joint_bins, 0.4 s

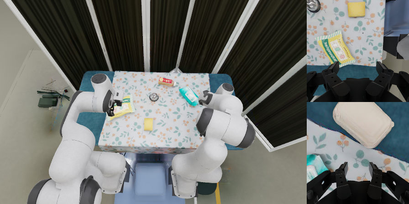R joints -10 9 -14 -138 2 148 -3, 460 -456 109, 1 -3 -100, -92 -38 0, 50. L joints -1 -41 1 -153 0 113 45, 333 243 304, 1 -1 -100, -100 1 -1, 85. Camera -104 -12 1237, 47 1 -88, 5 -100 2

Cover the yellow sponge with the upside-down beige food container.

118 144 124 152 135 118 134 149 128 128 128 128 128 128 128 255
